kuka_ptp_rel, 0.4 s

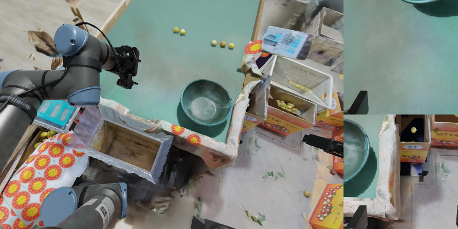R joints -73 -54 -111 -76 82 16, 377 -367 826, 49 1 -87, -3 -100 -2, 87. L joints -69 -79 -119 -50 63 100, 531 242 671, 46 -31 -83, -89 -17 -43, 88. Camera 146 36 1240, 40 3 -91, 28 -95 9

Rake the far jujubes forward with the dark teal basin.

L: PTP_REL {A1 -8.36, A2 -9.14, A3 -3.02, A4 11.58, A5 -2.89, A6 20.70}
